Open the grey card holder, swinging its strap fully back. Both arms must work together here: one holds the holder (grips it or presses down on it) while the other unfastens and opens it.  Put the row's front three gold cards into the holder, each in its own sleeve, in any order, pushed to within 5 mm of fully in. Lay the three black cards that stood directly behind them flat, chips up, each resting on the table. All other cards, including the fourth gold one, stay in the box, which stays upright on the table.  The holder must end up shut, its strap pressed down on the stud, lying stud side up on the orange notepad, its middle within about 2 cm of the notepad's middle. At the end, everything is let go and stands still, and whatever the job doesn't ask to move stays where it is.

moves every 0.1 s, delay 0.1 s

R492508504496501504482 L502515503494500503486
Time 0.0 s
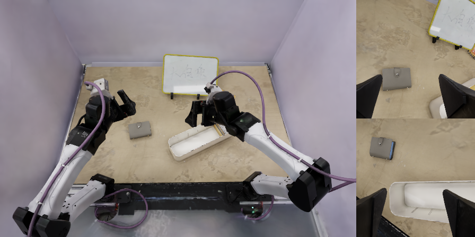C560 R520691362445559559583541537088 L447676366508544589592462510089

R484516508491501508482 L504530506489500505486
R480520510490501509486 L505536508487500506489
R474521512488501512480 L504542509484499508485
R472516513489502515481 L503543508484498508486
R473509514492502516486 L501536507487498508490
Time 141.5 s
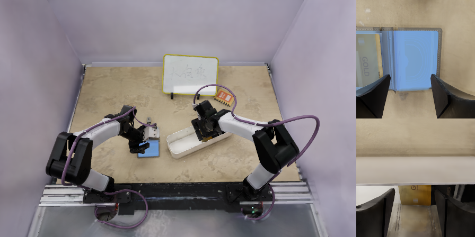C560 R536734362489593535591496541063 L464734345556583498506493400063

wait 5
R499500498
R499500498
R499502498
R499504498
R499506498
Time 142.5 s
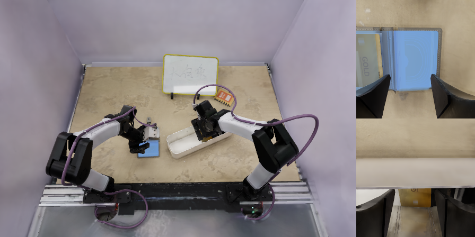C560 R536735362488593535591496541063 L464734345556583498506493400063

R498506499
R498505500
R498504501
R498503501
R498502501
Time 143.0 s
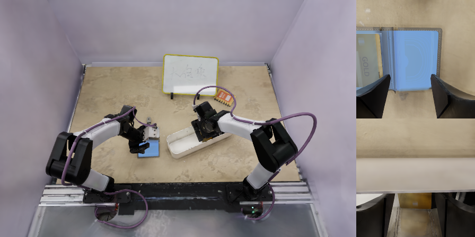C560 R536736362489593535591496541063 L464734345556583498506493400063

R498502501
R498502501
R498502500
R498502500
R499502500
R500502501
R500500500
R500497500
R500494500
R500492500
R499492500
R498491500
R498492499
R497492499
R497493499
R497493499
R497493499
R497493499
R497493499
R497493499
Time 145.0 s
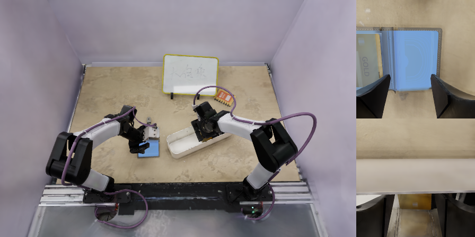C560 R536736362489593535591495541063 L464734345556583498506493400063

R498494500
R499494501
R499495503
R500496503
R500497502
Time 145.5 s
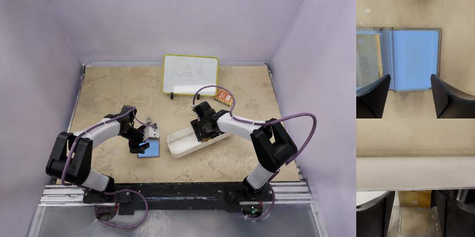C560 R535735361489593535591496540063 L464734345556583498506493400063

R500498501
R500498501
R500498502
R500498501
R500498501
R500498501
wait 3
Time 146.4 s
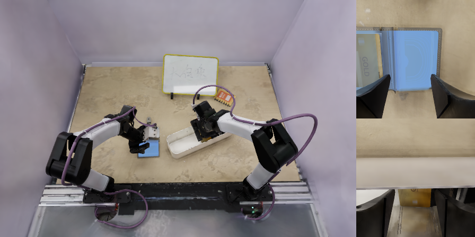C560 R535735362489593535591496540063 L464734345556583498506493400063

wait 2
R501498501
R501495501
R501493501
R500492501
R501494500
R501497500
R501500498
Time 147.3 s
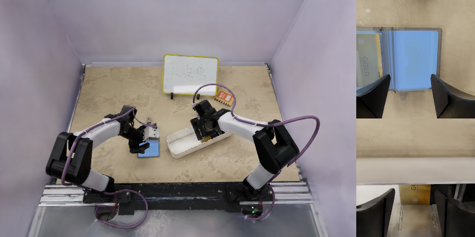C560 R535733362488593536591496540063 L464734345556583498506493400063

R500501498
R499502498
R498504498
R498505499
R499506499
R499505499
R499505499
R499505499
R499505499
R499505499
R500505500
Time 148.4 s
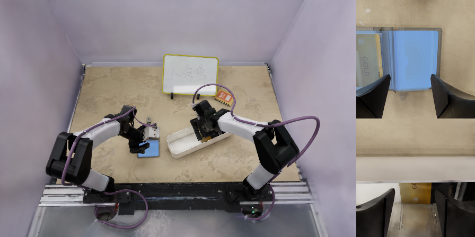C560 R535733362488593536591496541063 L464734345556583498506493400063

R500505500
R501505500
R501505499
R501503499
R501502499
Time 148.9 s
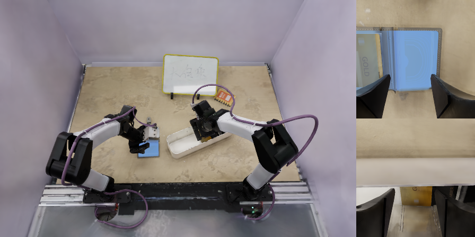C560 R534734362489593536591496540063 L464734345556583498506493400063

R501502498
R502502498
R501501498
R501502498
R501501498
R501501498
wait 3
R500501500
R500503500
R500504500
R500506500
R500506501
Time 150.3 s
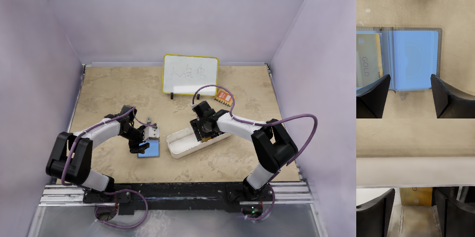C560 R535735361489593535591496540063 L464734345556583498506493400063

R499505501
R498504502
R498504502
R499503502
R499503501
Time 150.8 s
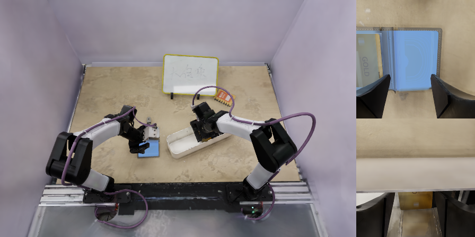C560 R535736361489593535591495540063 L464734345556583498506493400063

R499503501
R499503501
R499503501
R499503501
R499503501
R499503500
R499503500
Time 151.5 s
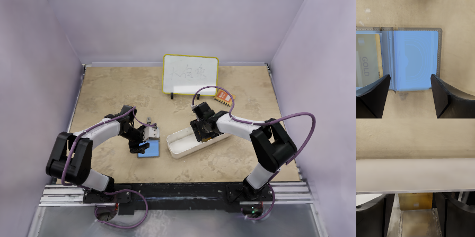C560 R535736362489593536591495540063 L464734345556583498506493400063

R499503500
R499503500
R499503500
R499503500
R499503500
R499503500
R499503500499499501491
R499503500499499501491
R499503499499499501493
R497503498
R497503498
R497502498
R497503498498499502494
R497502498498499502494
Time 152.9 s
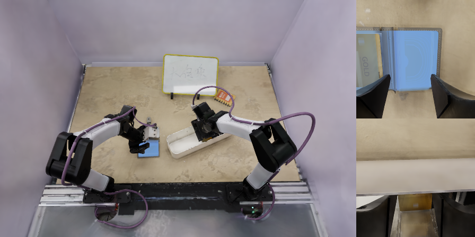C560 R536736362491592537592493539055 L464734345556583498506493400063

R497502498498499502495
R497502498498499502505
R497503498498499502500
R497502498498499502500
R497502498498499502500
R497502498498499502500
R497502498498499502500
R497502498498499502500
R497502498498499502500
R497502498498499502500
R497502498498499502500
R497502498498499502500
R497503498498499502500
R497502498498499502500
R497502498498499502500
R497502498498499502500
R500502499498499502500
R503502500498499502500
R506502502498499502500
R507502502498498502500
R510502503498498502500
R513502504
R514503504
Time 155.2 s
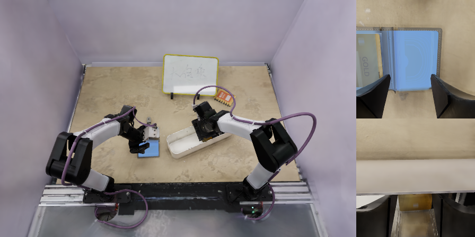C560 R536736362488593536592496540054 L464734345556583498506493400063

R517503505
R517503506
R519504506
R520504506501500497500
R519504505501500496500
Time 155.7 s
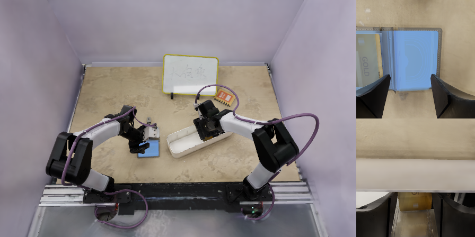C560 R537736363485593534591500541054 L464734345556583498506493400063

R519504505501500496500
R518504504500500495500
R518504503500501495500
R516503502500501495500
R515503501500501495500
